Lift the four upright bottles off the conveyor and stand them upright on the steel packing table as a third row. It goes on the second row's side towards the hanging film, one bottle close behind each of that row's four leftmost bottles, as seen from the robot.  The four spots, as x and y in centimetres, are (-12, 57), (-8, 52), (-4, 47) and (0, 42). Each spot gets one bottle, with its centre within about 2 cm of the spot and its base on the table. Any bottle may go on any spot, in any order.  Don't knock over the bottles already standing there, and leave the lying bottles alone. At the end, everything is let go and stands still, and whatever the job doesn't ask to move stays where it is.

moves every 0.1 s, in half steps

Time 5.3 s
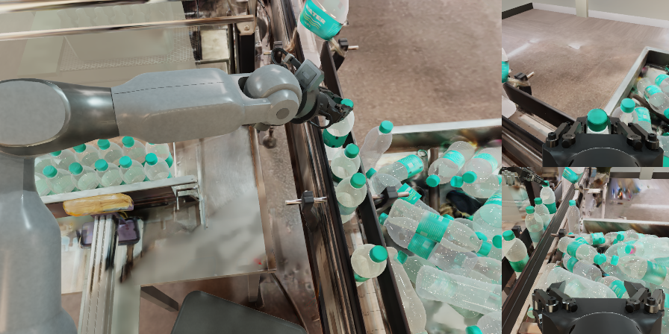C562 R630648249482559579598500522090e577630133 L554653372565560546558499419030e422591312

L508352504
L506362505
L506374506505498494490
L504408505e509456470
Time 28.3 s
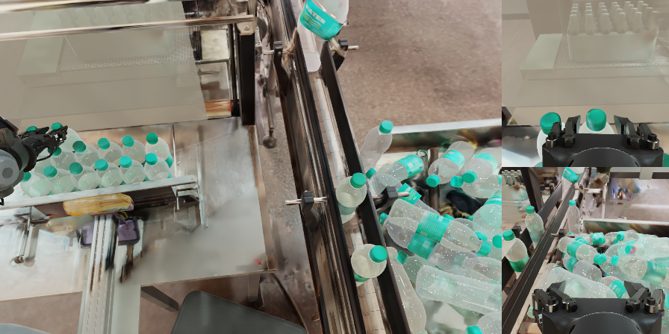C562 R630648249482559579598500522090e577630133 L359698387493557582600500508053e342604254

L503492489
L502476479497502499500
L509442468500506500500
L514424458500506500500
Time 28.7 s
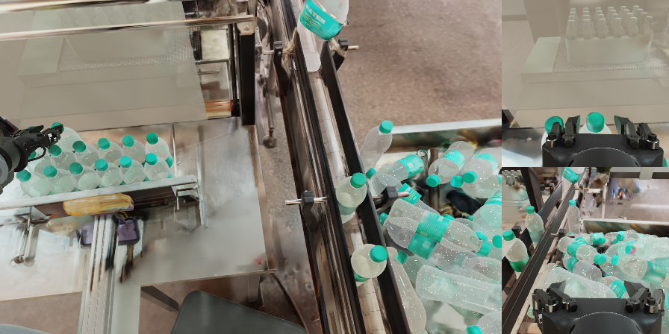C562 R630648249482559579598500522090e577630133 L360690382495557582600500506053e344597250

L538428454500506500500
L555444453498506501500
L573470458497516499500e523454474
L580482467498524501500e522464483
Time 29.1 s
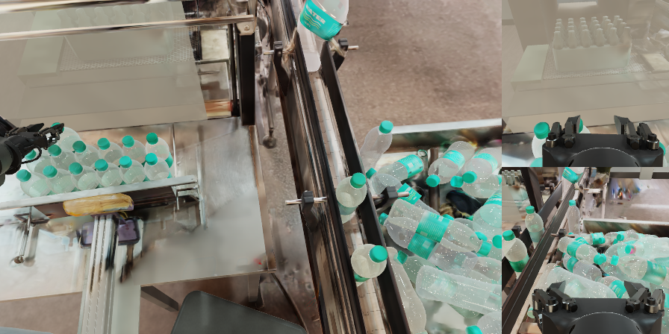C562 R630648249482559579598500522090e577630133 L371679374502557582600500497053e348586242

L598490465498524501500
L618488461498522501500
L630486459498524501500
L632486459498526501500
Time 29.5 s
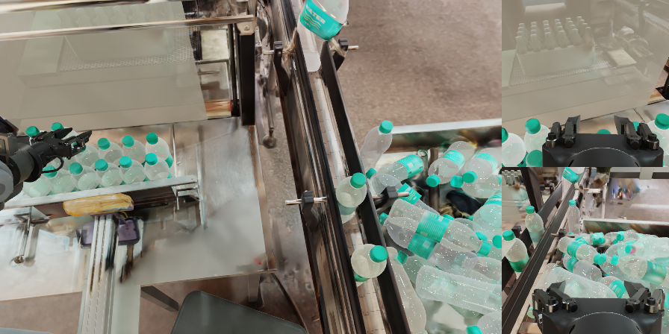C562 R630648249482559579598500522090e577630133 L393676367515557580598500481053e350582241

L629486457497524499500e514482504
L629486457499524498500e514482510
L629488457500524500500
L629488455498524501500
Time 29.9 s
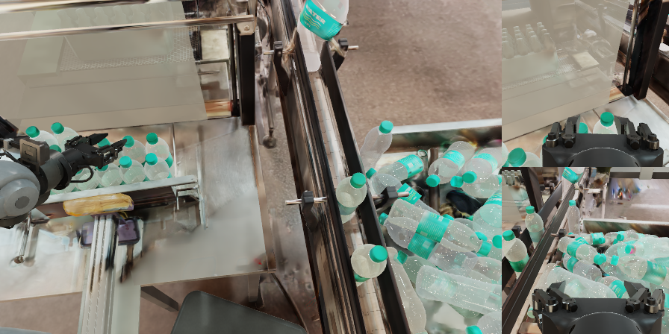C562 R630648249482559579598500522090e577630133 L419672360528557577594500466053e352580243

L632488454498524501500
L631488457498524501500
L632490454498526501500
L631488457498526501500e514500557
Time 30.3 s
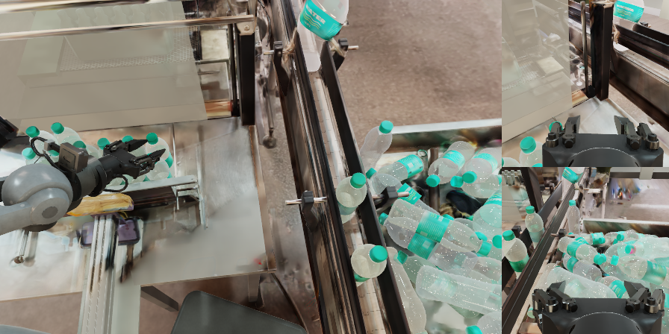C562 R630648249482559579598500522090e577630133 L445669352541557571587500450053e352582251

L629488455498524501500e524492564
L627488456498524501500
L628488453498526501500
L627486456501526502500
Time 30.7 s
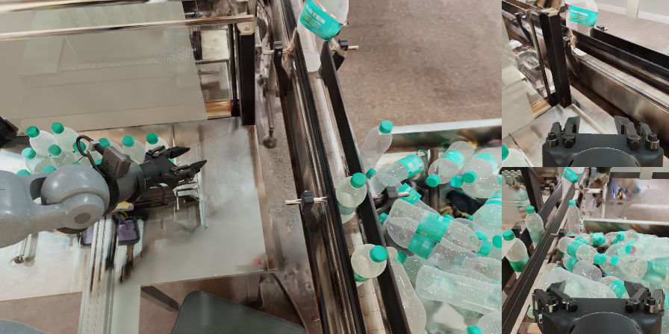C562 R630648249482559579598500522090e577630133 L470666343552558563577499436053e360578264

L625486458501524502500
L626486460500524500500
L626486460500524500500
L626486460500524500500
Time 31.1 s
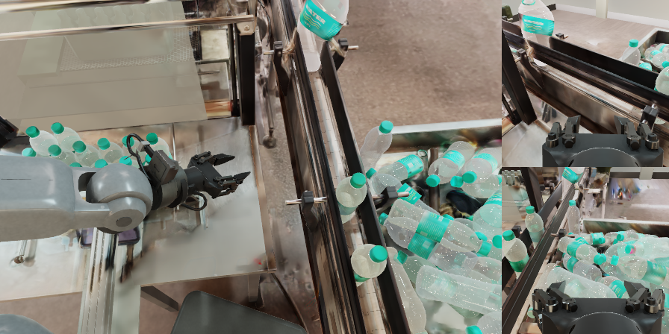C562 R630648249482559579598500522090e577630133 L496662335562557553565500424053e376571276

L626486460501524502500
L626484460500524500500
L626482460500524500500e587488544
L625484463500522500500
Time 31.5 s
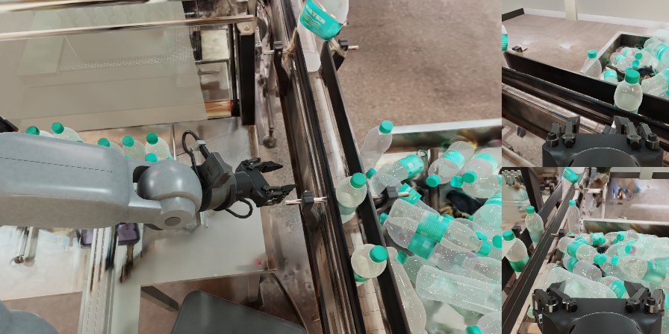C562 R630648249482559579598500522090e577630133 L518660328569557544553500415053e393566284

L611486467498520501500
L598488471498518501500
L570490482500512500500
L550494484500508500500
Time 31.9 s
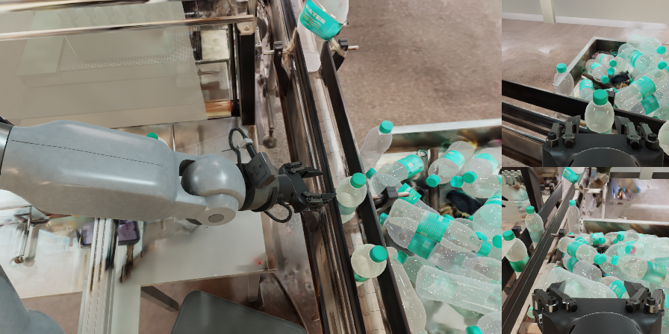C562 R630648249482559579598500522090e577630133 L539657321575557534542500409053e407565289

L523498493
L507500496e501508510
Le494508508
hold
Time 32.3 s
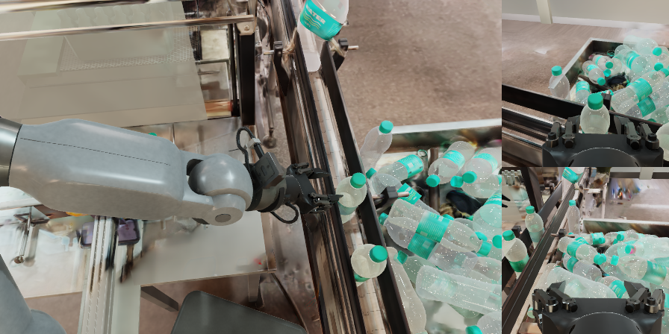C562 R630648249482559579598500522090e577630133 L541656320575557533541500409053e409566291

hold
L498502501
hold
hold
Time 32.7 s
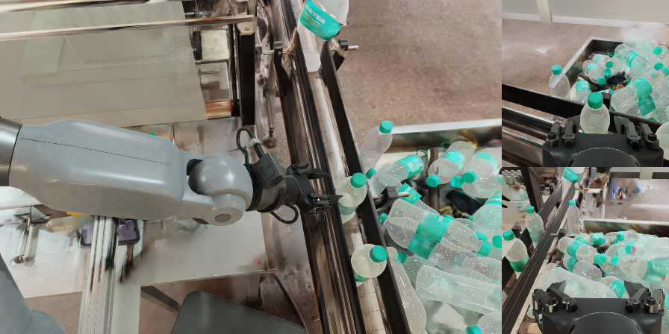C562 R630648249482559579598500522090e577630133 L541657320575558533541500409053e410566291

hold
L513508507
L525514513
L541522518
L551524522
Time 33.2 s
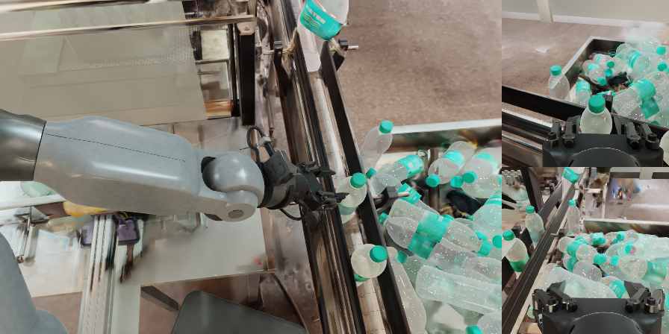C562 R630648249482559579598500522090e577630133 L546660323575558533541499409053e415568294

L553526521e542536541
L548522520e535544544
L541520516500500500495
L535516512500500500495
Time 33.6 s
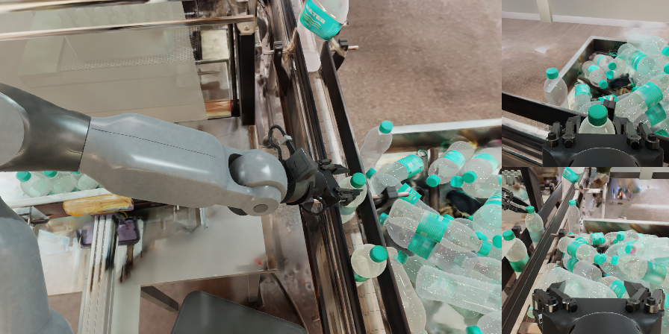C562 R630648249482559579598500522090e577630133 L555664327574558533541500409051e422575301

L521508506500500500460e509526522
L509504503500500500460e495528525
L504500501500500500462
L502500499500502500472
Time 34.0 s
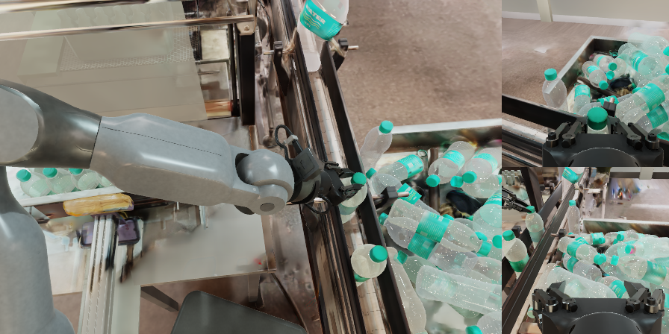C562 R630648249482559579598500522090e577630133 L557665328574558533541500409030e423578303

L502482499500502500472
L500464500500500500472
L504424501
L508392504e466484486
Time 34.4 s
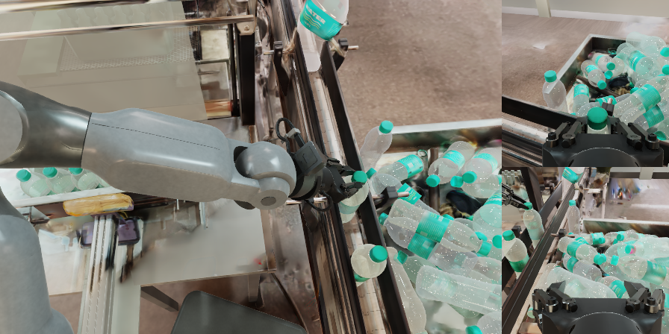C562 R630648249482559579598500522090e577630133 L556658327573560532541500409030e420575301

L509364508503500495490e460482481
L508356506502500493490
L509360503504500492490
L508374506505498494490
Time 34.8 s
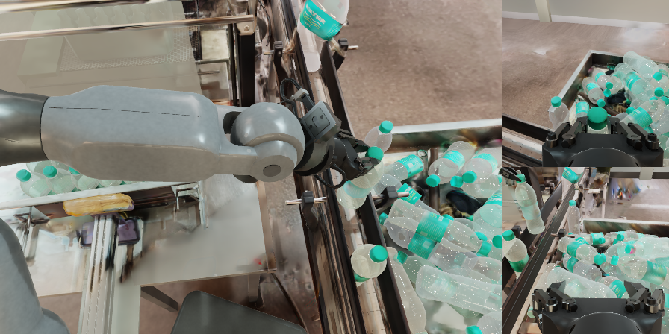C562 R630648249482559579598500522090e577630133 L556635327573560532541500409030e415571297

L506408505
L508428504
L506460500
L506476500
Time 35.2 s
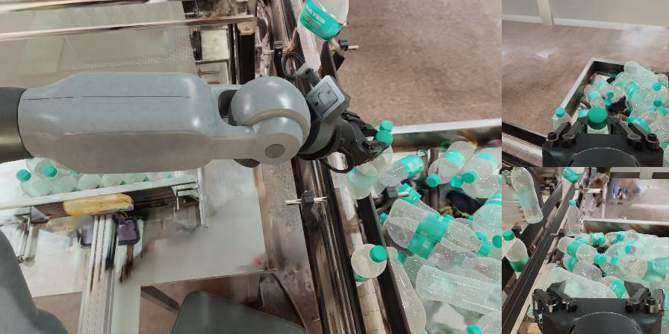C562 R630648249482559579598500522090e577630133 L556626328574559534542500409030e414568294

L506486498
L506486498
L506486498
L506486498
L504488499
L504492501
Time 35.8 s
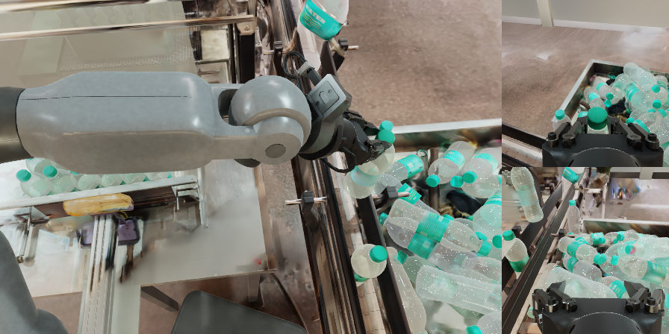C562 R630648249482559579598500522090e577630133 L557624328574558534541500409030e414568293

L503496501
hold
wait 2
L482502510500498500490
L464504518500494500490
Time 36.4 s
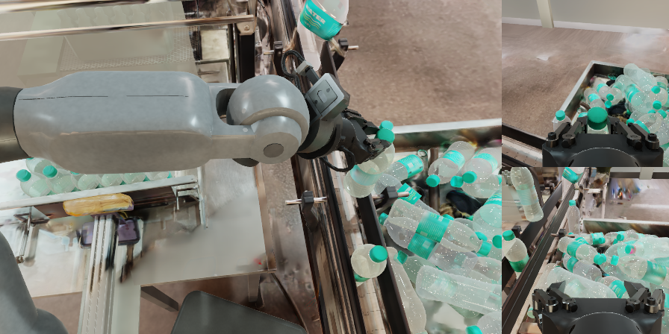C562 R630648249482559579598500522090e577630133 L555624328574558534542500409030e412568293

L430508539500486500490
L409516550498480501490
L388520558498476501490
L380522559501474502490e420504473
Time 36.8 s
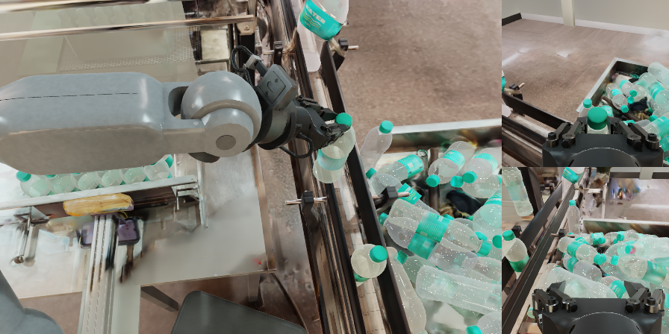C562 R630648249482559579598500522090e577630133 L537626339569557544554500416030e398570291

L376522560501474502490e421506468
L376520560499474503490
L375522562498474501490
L374522561498474501490
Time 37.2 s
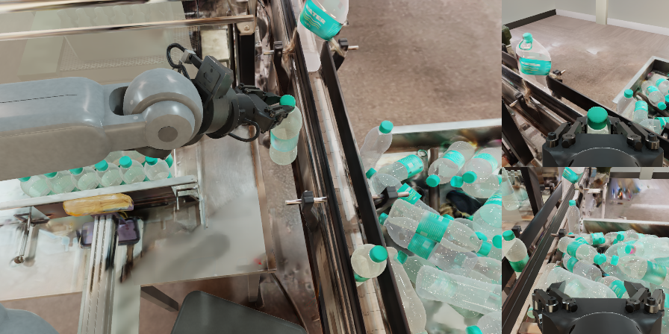C562 R630648249482559579598500522090e577630133 L512628352560557556569499428030e383573285

L374524561499474503490
L376522560501474502490
L376520560500474500490
L378522557498474501490e446524467
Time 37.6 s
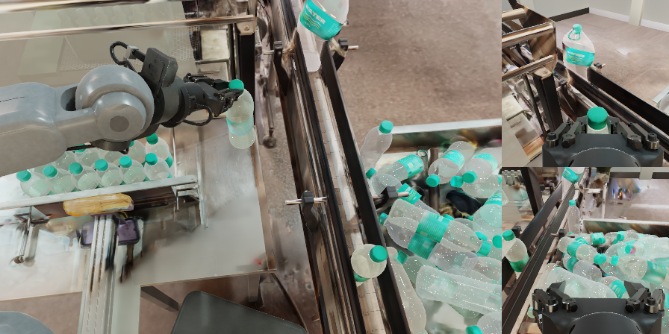C562 R630648249482559579598500522090e577630133 L487632365548557567581499442030e369580281

L378522559499476503490e454520466
L376520560499474503490
L372520561498472501490
L375518562498474501490
